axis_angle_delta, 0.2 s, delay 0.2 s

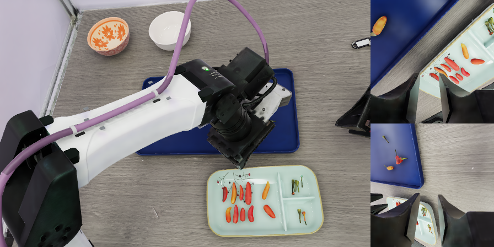R 312 -156 90, 50 47 -72, -12 -79 -60, 27. L 250 52 70, 9 -22 -97, -67 -74 11, 30. Camera 0 0 704, 44 22 -87, 10 -97 -20

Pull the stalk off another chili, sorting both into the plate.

right position: 1.2 1.4 2.4; rotation: 0.52 -0.73 0.45 6.9; gripper: 2.8
left position: 5.0 1.3 0.2; rotation: 0.13 -0.09 -0.99 24.0; gripper: 3.1
